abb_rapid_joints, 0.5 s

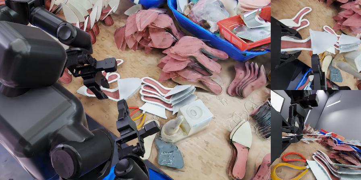R joints 37 -16 -4 -131 -69 39 23, 303 -64 113, 63 78 -7, 30 -32 -90, 2. L joints -80 43 -91 -129 130 51 62, 297 28 105, 21 -27 -94, -79 -61 0, 48. Camera -70 -452 1038, 41 35 -84, 64 -77 0
T_ROB_R: MoveAbsJ [37.1,-16.4,-3.9,-130.8,-68.9,39.2,22.8], vmax, fine, tool0;
T_ROB_R: g_MoveTo 1.6;
T_ROB_L: MoveAbsJ [-80.2,43.2,-91.1,-128.8,130.4,51.2,61.8], vmax, fine, tool0;
T_ROB_L: g_MoveTo 48.2;

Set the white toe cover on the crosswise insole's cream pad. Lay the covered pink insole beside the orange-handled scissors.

T_ROB_R: MoveAbsJ [35.9,-19.9,-1.5,-127.0,-69.3,34.9,24.1], vmax, fine, tool0;
T_ROB_R: g_MoveTo 0.0;
T_ROB_L: g_MoveTo 30.3;
